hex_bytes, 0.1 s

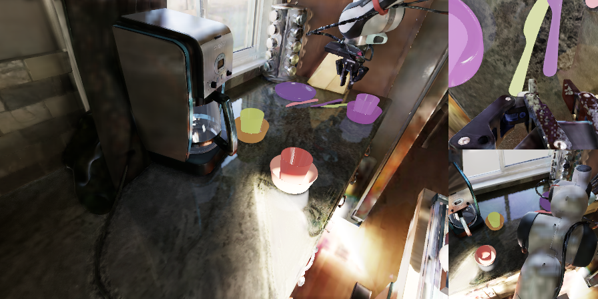R 518 359 928, 13 99 6, -44 0 90, 34. Camera 442, 1 61 79, 100 -2 0

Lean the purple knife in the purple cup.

7F58198157FB8227F79EA
